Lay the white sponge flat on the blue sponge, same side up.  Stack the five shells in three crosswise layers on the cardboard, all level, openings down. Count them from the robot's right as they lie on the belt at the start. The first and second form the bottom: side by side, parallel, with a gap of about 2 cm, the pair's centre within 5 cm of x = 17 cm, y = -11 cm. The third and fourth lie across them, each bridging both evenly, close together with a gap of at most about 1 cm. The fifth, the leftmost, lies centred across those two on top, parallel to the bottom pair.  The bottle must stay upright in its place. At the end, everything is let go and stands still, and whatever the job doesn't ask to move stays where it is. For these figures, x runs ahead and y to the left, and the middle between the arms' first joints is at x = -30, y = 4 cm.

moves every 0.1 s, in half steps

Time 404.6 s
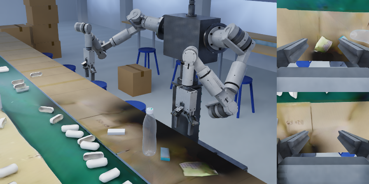C520 R416674786498600500446499584075e432639836 L550673585497600499443499582076e599643586

R499504494500500500495 L498502506500500500495
R498508489500502500495 L494500513499502502495
R490526462499506504491 L491510542499504502491e508496496
R484542438500510507491e499504480 L488520572499506502491e506500502
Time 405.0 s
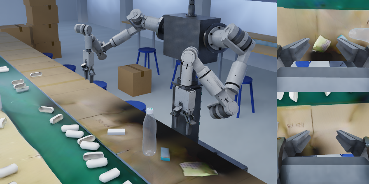C520 R414678781496600500449498586066e433641833 L549675592497600499444499583067e599644587

R479558413499512509491e503508463 L488528598500512500493
R473568400499512512493 L482532616500514500500
R474574391499514512500 L480536626501516503500e471524543
R473570393498516513500 L480534624501514503500e473522544
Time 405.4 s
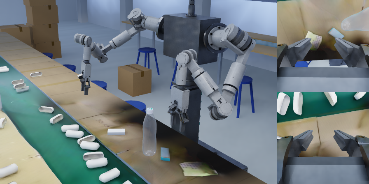C520 R408692760487599500459494591057e435643821 L547683616497600500452499588061e595649596

R473572390498516513500 L481536625499514502500
R473574393497514512500 L480534626499514502500
R473574393497514512500 L479536633501514503500
R474574391497516512500 L475536630501514503500
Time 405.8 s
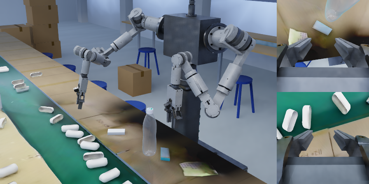C520 R402705740478598500470493595057e441646807 L543690639497600499461499592061e589658615

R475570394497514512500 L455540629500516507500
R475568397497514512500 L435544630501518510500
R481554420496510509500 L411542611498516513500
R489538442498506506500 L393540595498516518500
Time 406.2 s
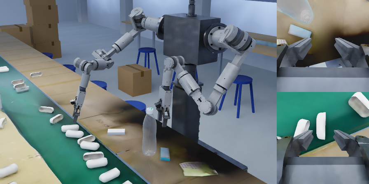C520 R397719719469595501481493598057e448644789 L529702668490600500474497596061e582659628

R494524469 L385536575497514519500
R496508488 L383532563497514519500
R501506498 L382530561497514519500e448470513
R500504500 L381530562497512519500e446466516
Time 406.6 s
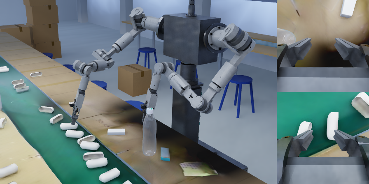C520 R396721716468595501482493598057e449643786 L508710680479598500483497599061e575655632

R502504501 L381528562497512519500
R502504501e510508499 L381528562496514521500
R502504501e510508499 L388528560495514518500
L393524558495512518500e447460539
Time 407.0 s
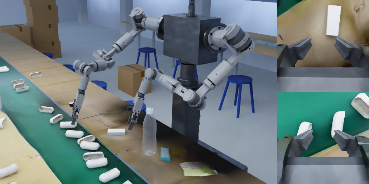C520 R396721716468595501482493598057e450643785 L482719693465594499494498600061e565649640

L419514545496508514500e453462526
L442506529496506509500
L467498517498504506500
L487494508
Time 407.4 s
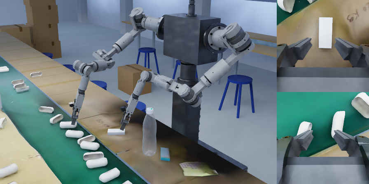C520 R396721716468595501482493598057e450643785 L473722698461592499497500600061e559644645

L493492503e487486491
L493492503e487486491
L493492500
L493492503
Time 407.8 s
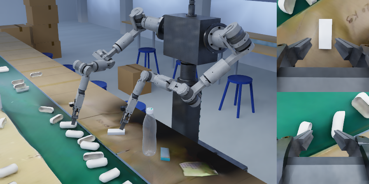C520 R396721716468595501482493598057e450643785 L473721698460592499498500600061e558643644

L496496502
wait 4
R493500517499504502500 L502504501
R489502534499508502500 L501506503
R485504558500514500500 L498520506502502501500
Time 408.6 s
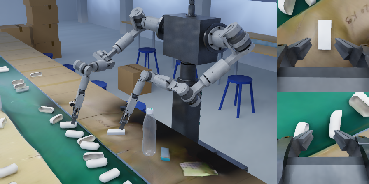C520 R395721720468595502485493599057e449645789 L472722699459591499498500600061e558643644

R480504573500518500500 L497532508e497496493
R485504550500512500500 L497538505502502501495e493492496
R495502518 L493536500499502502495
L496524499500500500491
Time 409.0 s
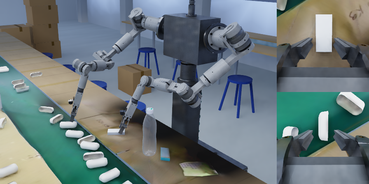C520 R392722729468595504492493599057e448647795 L471729700459591500499500600056e557643644

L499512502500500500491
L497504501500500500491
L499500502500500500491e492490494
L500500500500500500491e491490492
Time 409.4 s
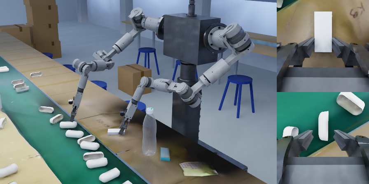C520 R392722729468595504492493599057e448647795 L471730700459591500499499600042e557642644

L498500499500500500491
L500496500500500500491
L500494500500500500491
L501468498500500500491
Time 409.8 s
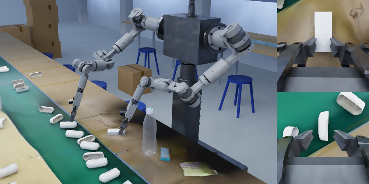C520 R392722729468595504492493599057e448647795 L471728700459591500499499600034e556641643

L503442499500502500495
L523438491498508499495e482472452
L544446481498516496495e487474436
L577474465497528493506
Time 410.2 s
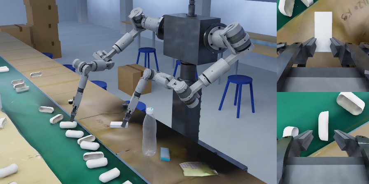C520 R392722729468595504492493599057e448647795 L478716699460592504509500600034e555638633

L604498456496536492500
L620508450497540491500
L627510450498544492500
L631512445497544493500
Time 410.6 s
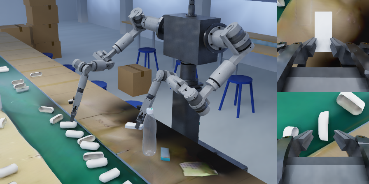C520 R392722729468595504492493599057e448647795 L502716689467594513540501592034e566639611

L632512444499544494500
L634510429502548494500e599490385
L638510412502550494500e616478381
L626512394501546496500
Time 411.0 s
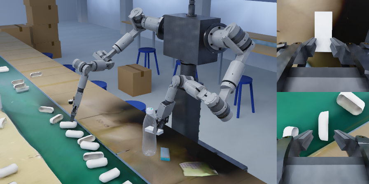C520 R392722729468595504492493599057e448647795 L526717677476594523568500573034e583637590

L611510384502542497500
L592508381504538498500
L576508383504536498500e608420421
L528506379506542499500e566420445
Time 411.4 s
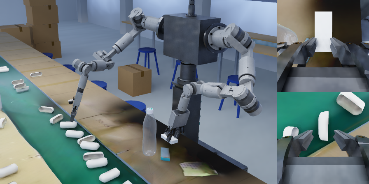C520 R392722729468595504492493599057e448647795 L546719650486593533591498542034e606619568

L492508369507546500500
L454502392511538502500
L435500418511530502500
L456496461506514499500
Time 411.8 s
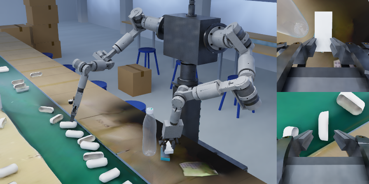C520 R392722729468595504492493599057e448647795 L537720629494591541599500515034e605609564

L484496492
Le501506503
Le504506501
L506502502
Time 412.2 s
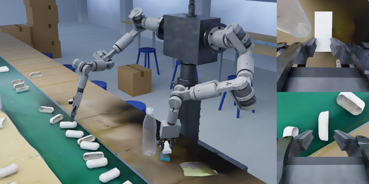C520 R392722729468595504492493599057e448647795 L536719629495591541599499514034e603609564

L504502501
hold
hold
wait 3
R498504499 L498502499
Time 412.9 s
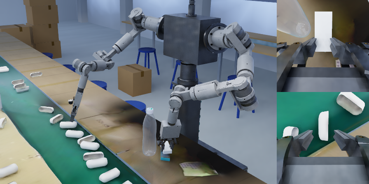C520 R392722729468595504492493599057e448647795 L536720629495591541599499514034e603609564

R498510499 L498504499
R496526499 L499512497501500503500
R493542503501502498500 L499518494
R492550504501502498495 L502522497
